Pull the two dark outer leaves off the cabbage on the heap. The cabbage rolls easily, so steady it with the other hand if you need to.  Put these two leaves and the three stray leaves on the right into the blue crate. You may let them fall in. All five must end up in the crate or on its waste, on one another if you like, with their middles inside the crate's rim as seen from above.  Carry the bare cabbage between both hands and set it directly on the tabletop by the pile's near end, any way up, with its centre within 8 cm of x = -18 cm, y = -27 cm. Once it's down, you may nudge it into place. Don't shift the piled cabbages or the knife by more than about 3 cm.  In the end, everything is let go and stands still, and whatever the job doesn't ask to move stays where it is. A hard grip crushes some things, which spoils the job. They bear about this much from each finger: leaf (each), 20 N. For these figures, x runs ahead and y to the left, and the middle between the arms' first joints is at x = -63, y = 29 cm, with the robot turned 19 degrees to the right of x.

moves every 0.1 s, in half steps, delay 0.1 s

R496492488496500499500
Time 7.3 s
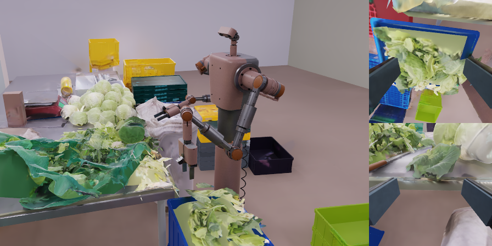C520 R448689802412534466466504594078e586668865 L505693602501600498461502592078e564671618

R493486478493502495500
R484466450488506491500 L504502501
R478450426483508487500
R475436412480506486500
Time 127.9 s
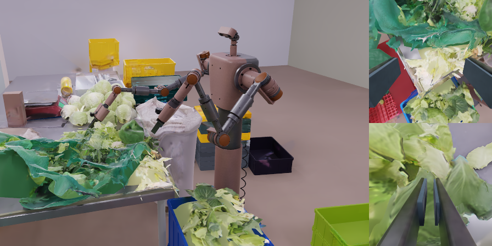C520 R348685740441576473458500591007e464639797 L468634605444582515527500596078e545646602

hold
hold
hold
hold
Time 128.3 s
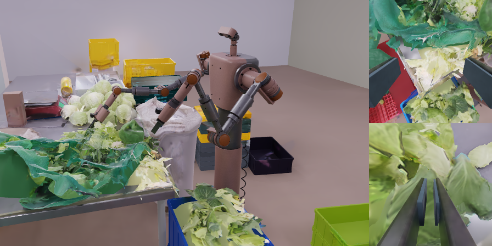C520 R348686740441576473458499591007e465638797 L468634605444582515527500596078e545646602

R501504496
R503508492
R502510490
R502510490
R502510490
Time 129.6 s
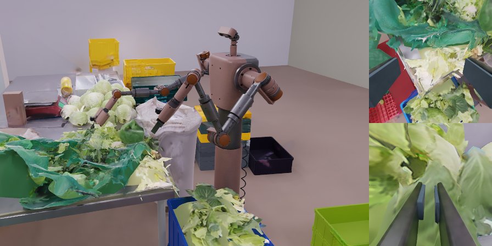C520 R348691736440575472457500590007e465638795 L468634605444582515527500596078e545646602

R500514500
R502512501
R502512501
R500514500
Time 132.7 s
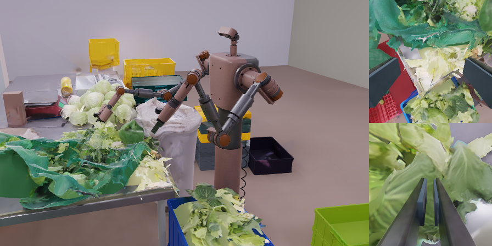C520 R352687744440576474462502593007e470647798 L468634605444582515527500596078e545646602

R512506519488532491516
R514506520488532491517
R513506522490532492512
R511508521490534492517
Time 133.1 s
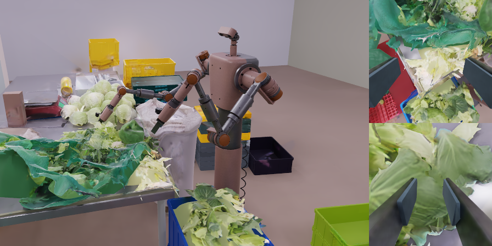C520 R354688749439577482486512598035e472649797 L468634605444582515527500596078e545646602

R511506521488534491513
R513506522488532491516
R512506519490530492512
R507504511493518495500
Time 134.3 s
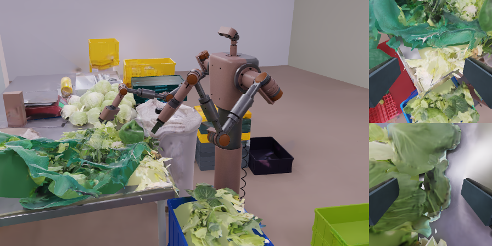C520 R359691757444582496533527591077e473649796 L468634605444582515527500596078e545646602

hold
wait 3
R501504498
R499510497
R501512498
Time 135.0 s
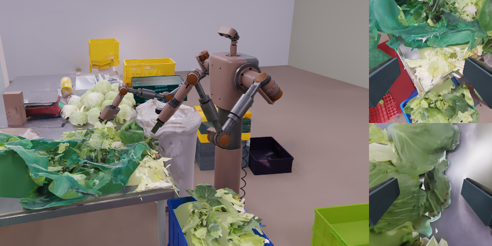C520 R359691757444583496533527590077e473650795 L468634605444582515527500596078e545646602

R501514498
R501514496
R501512496
R501512498
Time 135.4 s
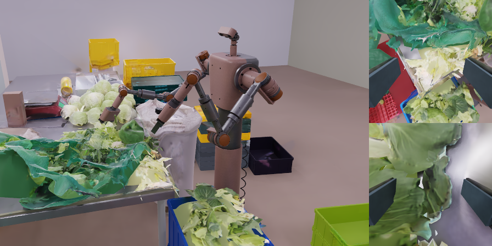C520 R359694757444583496533527590077e473650795 L468634605444582515527500596078e545646602

R501512498
R501510498
R500510500e494502511
R500514500e495502513
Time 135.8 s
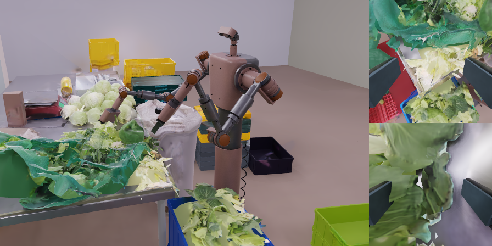C520 R360696756444583496534527590077e474650796 L468634605444582515527500596078e545646602

R499510502
R499508502
R500510500
R502514501
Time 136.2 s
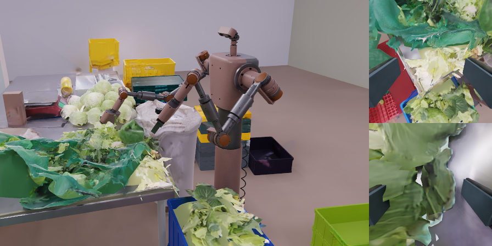C520 R360698756444583496533527590077e473651797 L468634605444582515527500596078e545646602

R502516501
R502516501
R502516501
R500500500
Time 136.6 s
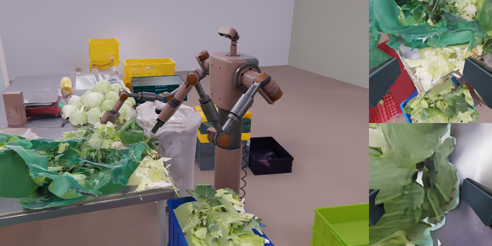C520 R359699755443582495533528590077e474651797 L468634605444582515527500596078e545646602

R500500500
R502504501
R502500501
hold
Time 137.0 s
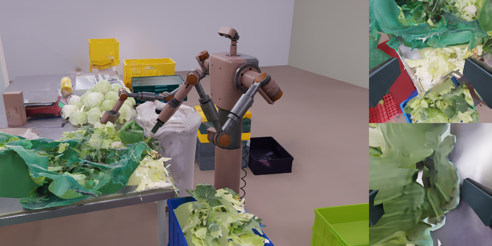C520 R359699755443582495533528590077e473651797 L468634605444582515527500596078e545646602

R502500501500500500494
R501500498501500498494
R500500496501500498493
R500502496498500499495
R499502497497500501494
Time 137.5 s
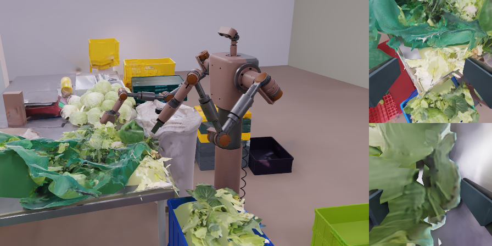C520 R359699754444582495533528590070e473650796 L468634605444582515527500596078e545646602

R499502497497500501495
R500502496496500500494
R500502496496500500494
hold
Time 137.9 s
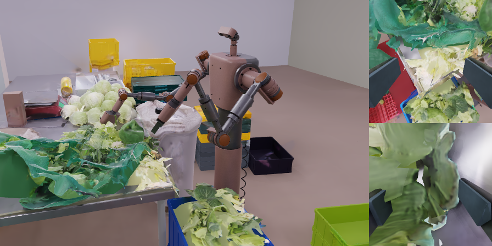C520 R359699754443582494534530589065e473651797 L468634605444582515527500596078e545646602

hold
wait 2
R499498502493506506509
R499494502486512510500
R499494502483514513514
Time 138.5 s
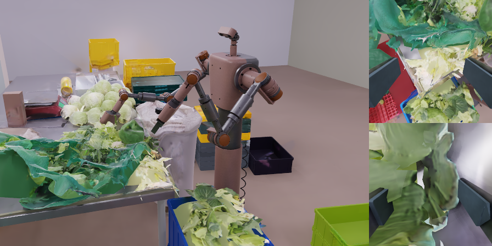C520 R358699755440580492536535586064e476654798 L468634605444582515527500596078e545646602

R499492502480516514500
R501490503478514513491
R501490503477514515486
R499490502479512518494
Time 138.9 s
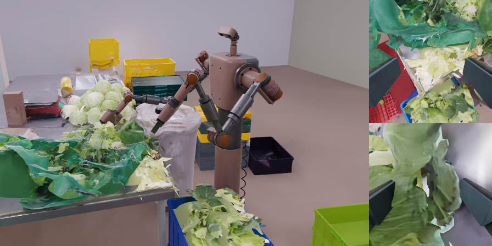C520 R358696755431571487540552575067e482661800 L468634605444582515527500596078e545646602

R500488500479512518500e529534526
R501488498479510518500e528534529
R500484496482506521500
R500482496479504522500
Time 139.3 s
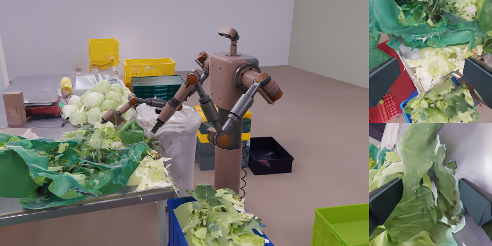C520 R358693755421559483537569563066e489668803 L468634605444582515527500596078e545646602

R502482494479504522500
R500482494482502525486
R499482491486498527487e526526533
R500490494488494521482e515520540
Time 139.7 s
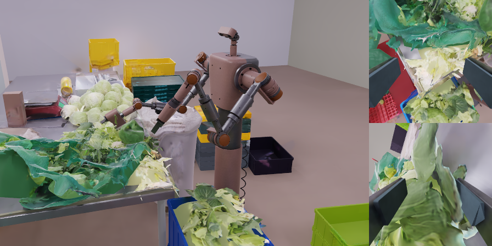C520 R358690754412542477525581553055e496673807 L468634605444582515527500596078e545646602

R501494496493494519485
R501494498494494515479
R501502503495494513484
R500506504497496508493
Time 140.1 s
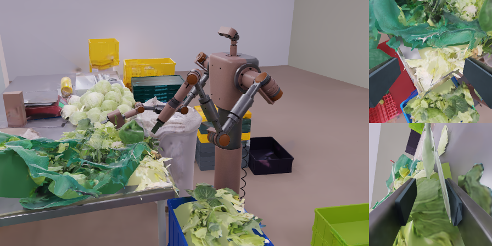C520 R358687752409529471512587548029e498676812 L468634605444582515527500596078e545646602

R501504503
hold
hold
hold
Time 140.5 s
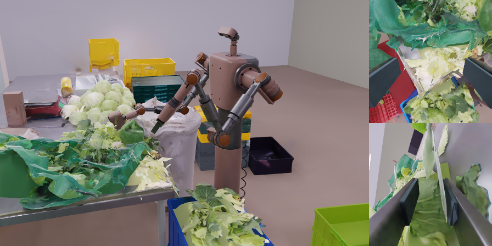C520 R358688753409528470511587548028e498677815 L468634605444582515527500596078e545646602

R500500500501500498495
R500500500501500498495
R500500500500500500495
R500500500500500500495
R500500500500500500495
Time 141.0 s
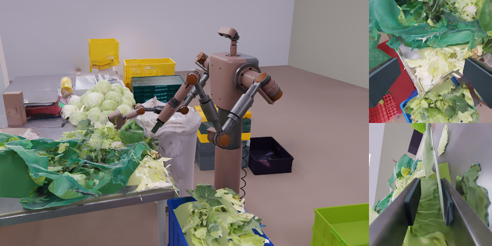C520 R358689752409529470511587548021e498677815 L468634605444582515527500596078e545646602

R500500500500500500495
R500500500500500500495
R500500500500500500495
R500500500500500500495
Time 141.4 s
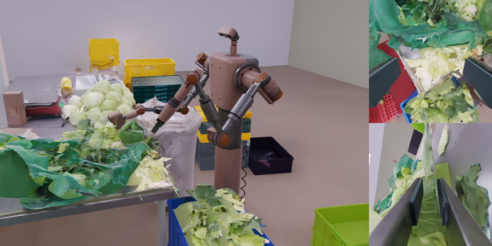C520 R358689752409529470511587548016e498677815 L468634605444582515527500596078e545646602

R500500500500500500495
R500500500500500500495
R500500500500500500508
hold
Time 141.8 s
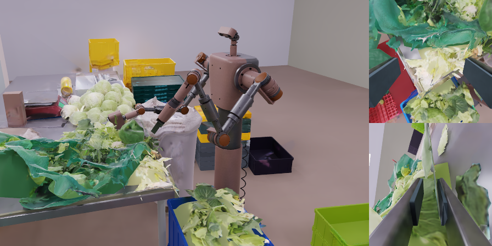C520 R358689752409529470511587548016e498677815 L468634605444582515527500596078e545646602

hold
hold
R502500505
R505502510
R508500518
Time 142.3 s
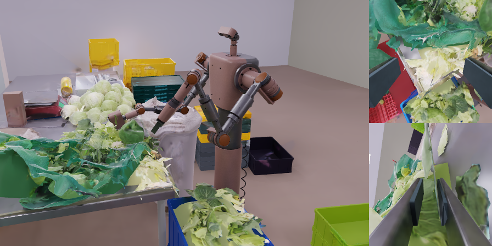C520 R358688753409529470511587548016e499677816 L468634605444582515527500596078e545646602

R513500524
R516490527
R518482526
R521474525
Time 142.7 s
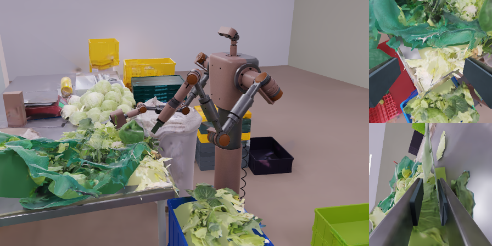C520 R361686758409528470511587548016e501679820 L468634605444582515527500596078e545646602

R521472523
R521464518
R521458512
R516458508
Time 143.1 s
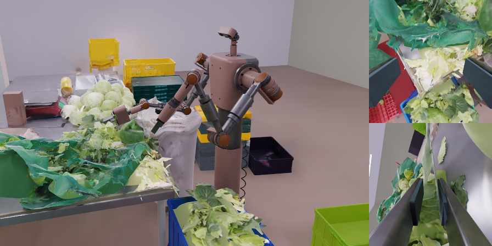C520 R366679761409528470511587549016e503680823 L468634605444582515527500596078e545646602

R514464507
R507478505
R502492501
Re505500491
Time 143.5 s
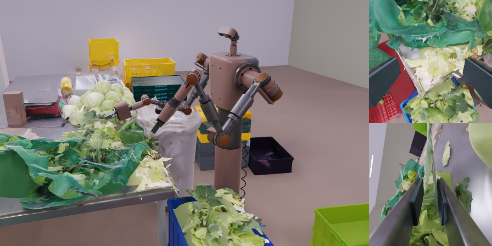C520 R367675762409528470511587548016e504680823 L468634605444582515527500596078e545646602

hold
hold
hold
hold
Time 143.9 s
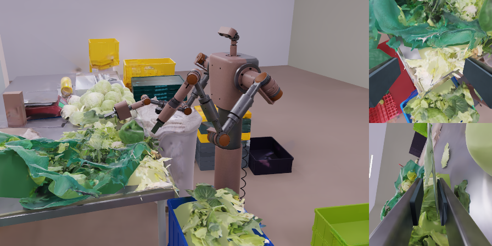C520 R367674763409528470511587549016e504680823 L468634605444582515527500596078e545646602

R510478497500496496506
R519456494498492493500
R535424487499488491500
R544404484499482487500
R560402475500480487500
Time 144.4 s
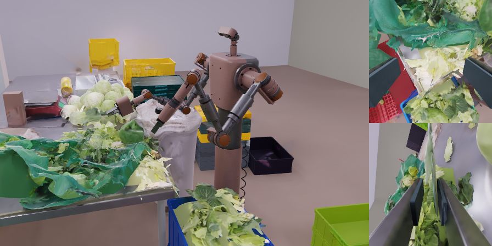C520 R374663760415536462514586549016e500679824 L468634605444582515527500596078e545646602

R571412469503480492500
R579422459502478494500
R584428456503476492500
R586428457505478493500e474480467
